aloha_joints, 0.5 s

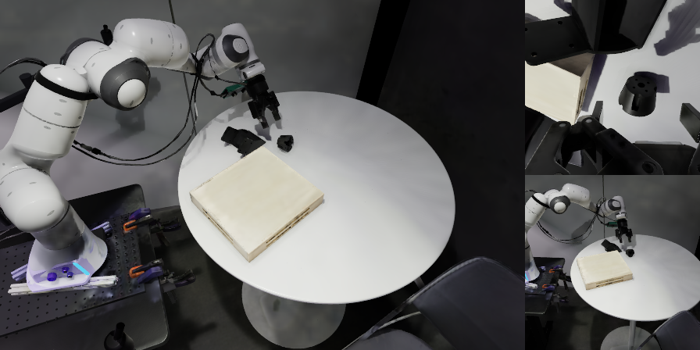R joints 21 42 8 -75 -46 103 91, 699 174 82, 18 -62 -76, 76 58 -29, 80. Camera 341 -648 837, 24 61 -75, 93 -36 0
[0.373, 0.730, 0.132, -1.314, -0.795, 1.791, 1.595, 0.95]

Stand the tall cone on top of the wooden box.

[0.358, 0.748, 0.125, -1.297, -0.791, 1.833, 1.622, 0.95]
